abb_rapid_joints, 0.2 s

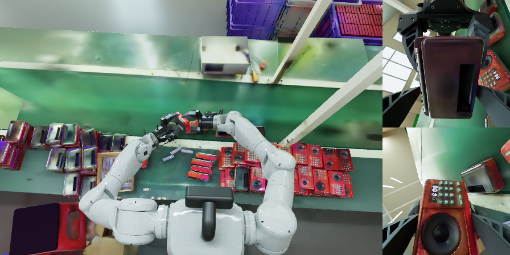R joints -35 -67 6 -55 164 44 -8, 484 97 154, 10 94 -33, -43 -26 -86, 73. L joints 80 -44 -52 -85 22 -23 -1, 497 128 141, 69 -69 -21, -47 -21 -86, 89. Camera -10 50 1315, 38 1 -93, 6 -100 1
T_ROB_R: MoveAbsJ [-35.4,-66.9,6.2,-54.7,164.2,43.7,-8.1], vmax, fine, tool0;
T_ROB_R: g_MoveTo 72.5;
T_ROB_L: MoveAbsJ [79.9,-44.4,-52.0,-84.6,22.5,-23.3,-0.9], vmax, fine, tool0;
T_ROB_L: g_MoveTo 89.3;

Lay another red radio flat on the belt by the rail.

T_ROB_R: g_MoveTo 32.5;
T_ROB_L: MoveAbsJ [79.3,-44.9,-51.8,-84.2,22.6,-23.2,-1.1], vmax, fine, tool0;
T_ROB_L: g_MoveTo 89.6;
